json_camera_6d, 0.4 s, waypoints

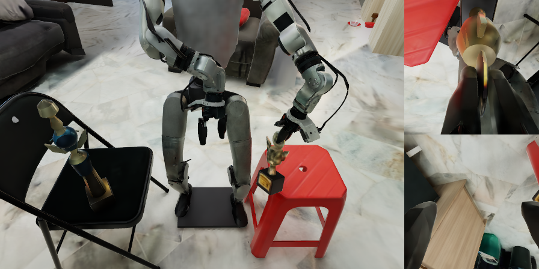R 34 10 744, -1 97 26, 68 -18 71, 75. L 260 16 816, -22 71 67, -82 23 -52, 10. Camera 798, -1 -73 -68
{"right": {"position": [0.034, 0.010, 0.744], "rotation": [-0.729, -0.182, 0.660, 0.685, -0.180, 0.706], "gripper": 0.075}, "left": {"position": [0.260, 0.016, 0.816], "rotation": [0.522, 0.667, -0.531, -0.824, 0.232, -0.517], "gripper": 0.010}}

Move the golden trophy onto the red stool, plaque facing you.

{"right": {"position": [0.034, 0.010, 0.744], "rotation": [-0.724, -0.192, 0.662, 0.689, -0.180, 0.702], "gripper": 0.075}, "left": {"position": [0.276, 0.007, 0.828], "rotation": [0.527, 0.668, -0.526, -0.825, 0.251, -0.507], "gripper": 0.000}}
